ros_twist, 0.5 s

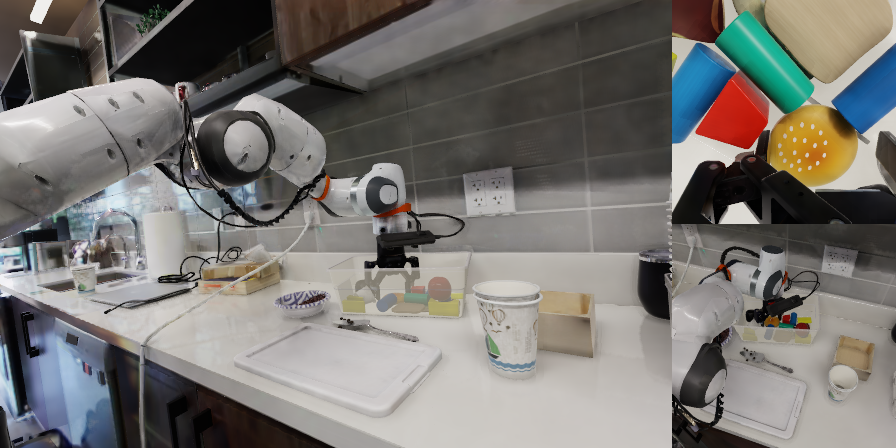R 779 -72 18, -2 3 -100, -77 64 3, 79. Camera 11 -502 268, 79 61 -5, 61 -79 -11

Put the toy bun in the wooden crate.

twist: {linear: {x: -0.001, y: 0.000, z: -0.001}, angular: {x: 0.00, y: 0.00, z: 0.00}}
gripper: {position: 0.080}
